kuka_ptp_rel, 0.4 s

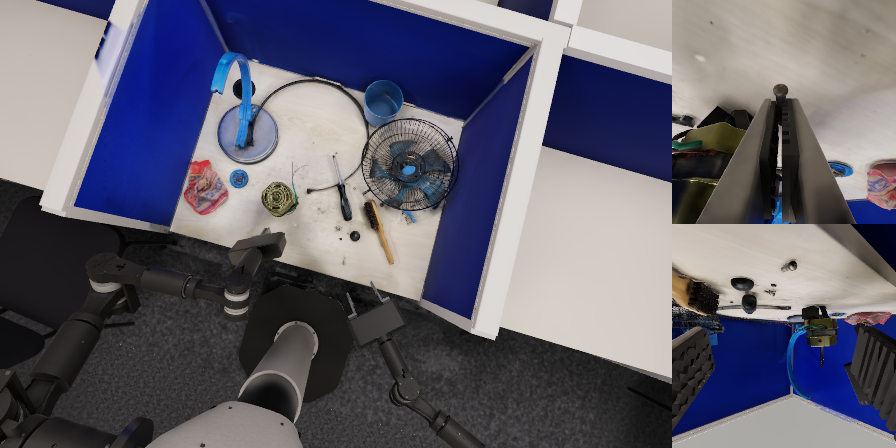R joints 98 -56 20 107 -43 -28 71, 368 -157 88, 68 61 -40, -67 74 -1, 70. L joints 47 80 -7 -100 -15 95 67, 455 157 65, 48 5 -87, -45 87 -19, 3. Camera 435 -57 1228, 9 2 -100, 28 -96 0

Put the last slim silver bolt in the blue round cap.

R: GRIP(70.3)
L: PTP_REL {A1 -1.60, A2 -0.26, A3 -13.04, A4 9.68, A5 -5.98, A6 4.78, A7 -7.15}
L: GRIP(0.0)
